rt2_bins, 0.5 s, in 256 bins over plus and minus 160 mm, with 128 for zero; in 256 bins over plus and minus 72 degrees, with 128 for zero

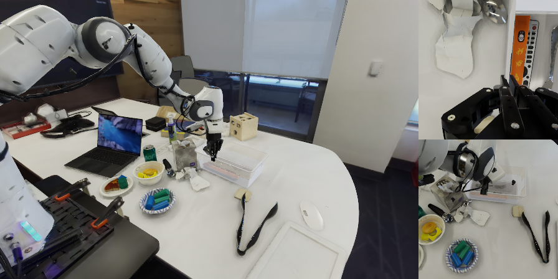R 676 -184 112, 0 0 -100, 99 -11 0, 8. Camera -49 -614 642, 76 47 -45, 52 -85 -2

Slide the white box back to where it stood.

0 148 121 128 128 128 135 255
